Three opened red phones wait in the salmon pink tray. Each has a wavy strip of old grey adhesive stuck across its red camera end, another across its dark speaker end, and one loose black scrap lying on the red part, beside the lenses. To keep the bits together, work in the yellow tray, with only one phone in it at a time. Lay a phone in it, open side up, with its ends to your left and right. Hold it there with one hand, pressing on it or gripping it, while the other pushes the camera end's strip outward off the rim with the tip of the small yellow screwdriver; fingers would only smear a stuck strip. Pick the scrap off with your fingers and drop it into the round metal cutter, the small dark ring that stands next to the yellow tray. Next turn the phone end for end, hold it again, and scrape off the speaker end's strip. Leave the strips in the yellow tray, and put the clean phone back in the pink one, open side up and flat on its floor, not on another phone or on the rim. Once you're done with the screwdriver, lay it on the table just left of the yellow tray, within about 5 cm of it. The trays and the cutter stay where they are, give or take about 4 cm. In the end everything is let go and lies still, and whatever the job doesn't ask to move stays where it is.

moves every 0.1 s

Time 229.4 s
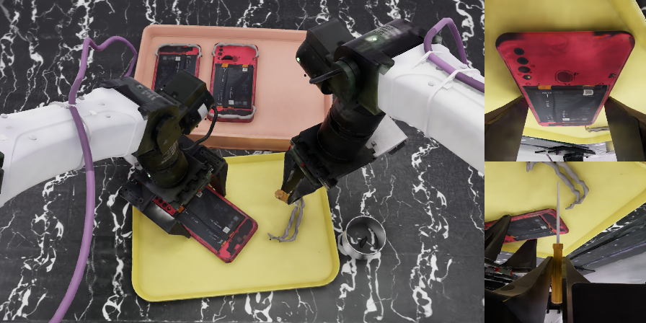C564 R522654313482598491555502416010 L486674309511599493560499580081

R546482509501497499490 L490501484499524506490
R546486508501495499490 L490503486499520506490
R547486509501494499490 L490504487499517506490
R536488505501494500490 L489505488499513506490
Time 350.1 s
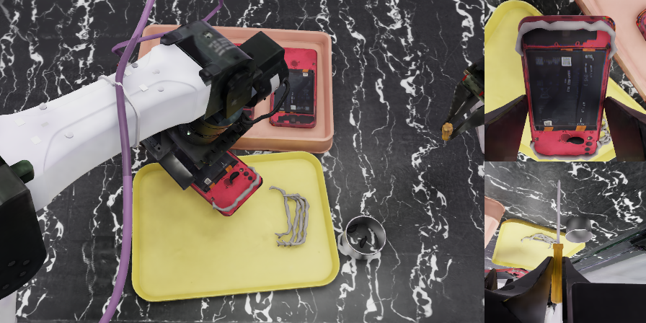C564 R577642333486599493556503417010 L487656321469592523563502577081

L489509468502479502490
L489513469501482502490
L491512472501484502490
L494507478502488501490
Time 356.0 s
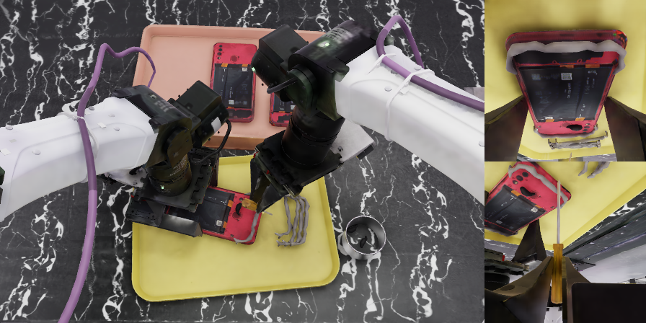C564 R511653310483598488557500418010 L487674311501600499522501598081

R477497505501502503490 L493504497496493494490
R480497505501502503490 L493504497497494496490
R481498505501502503490 L492505497497494497490
R482498503 L492505496497495498490
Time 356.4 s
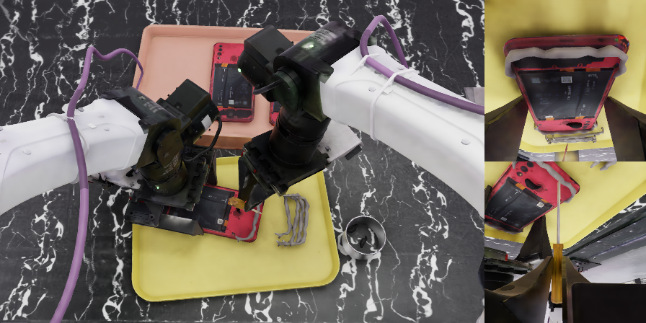C564 R507653310483598488556500417010 L487674311507600498519501598081

R482498504 L491505496496494498490
R482497504 L491506496497494498490
R485497503 L491505496497495499490
R488496503 L491505496497496500490
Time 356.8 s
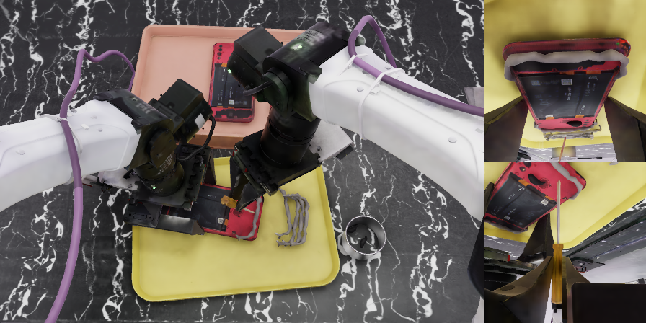C564 R505654311482598488556500417010 L487674311511599497517501599081

R490496502 L491505496497496502490
R491495502 L491505496497497502490
R491496502 L491505496497497502490
R491496502 L491505496497497502490
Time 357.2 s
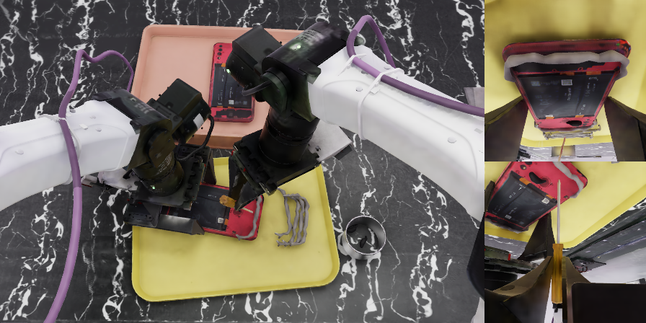C564 R504654311482598488555500417010 L487674311512599497517501599081

R492496502 L492505496497497503490
R495498501 L492505495498497503490
R498499500 L492505496498498503490
L492505496498498503490
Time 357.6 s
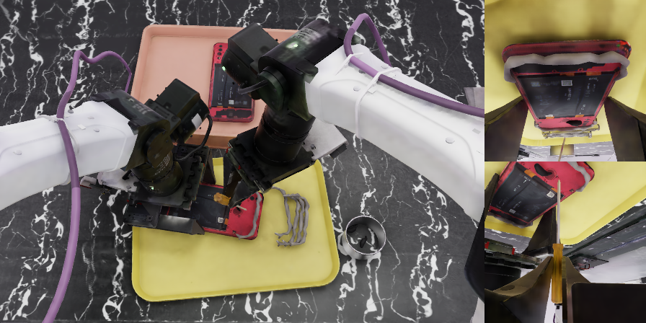C564 R502653311480597489555502417010 L487674311513599497515501599081

L492505496498498504490
L492505495498498504490
L492505495498499504490
R503506500 L496503498499499502490
R506511501 L500501501500500500490
R505513501
R506514500
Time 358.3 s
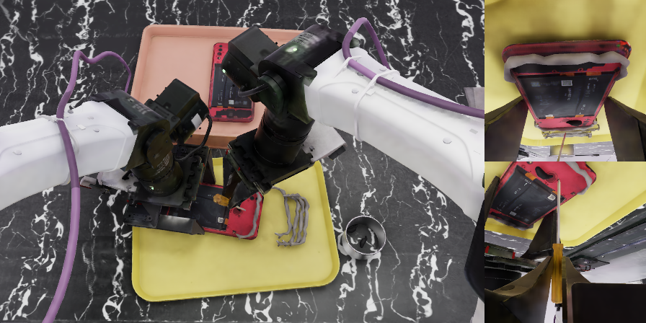C564 R502654312479597490555503417010 L487674311513599497515501599081

R505510500
R506508499
R510508498
R513507497
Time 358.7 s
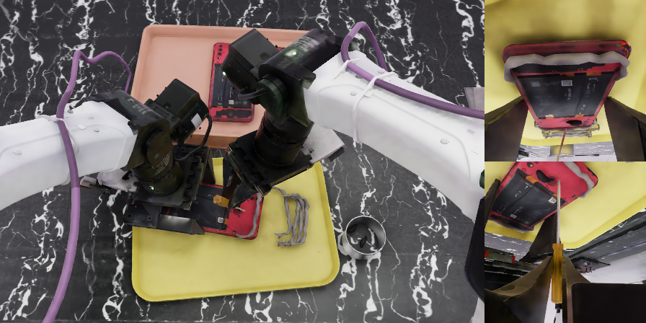C564 R502656312479597490555503417010 L487674311513599497515501599081

R515506497
R515503497
R515500498
R517500497
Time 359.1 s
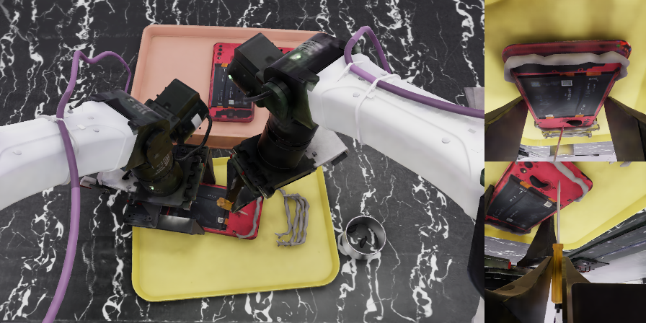C564 R503657311478597488554502416010 L487674311513599497515501599081

R518500497501498498490
R518500497501498498490
R516500497501498498490
R515500497501498497490
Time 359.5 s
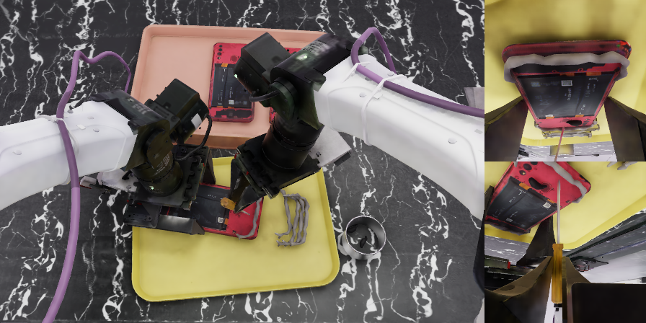C564 R504657311477597488555503416010 L487674311513599497515501599081

R514500497501498497490
R513500497502498497490
R513500497501498497490
R512500497501499497490
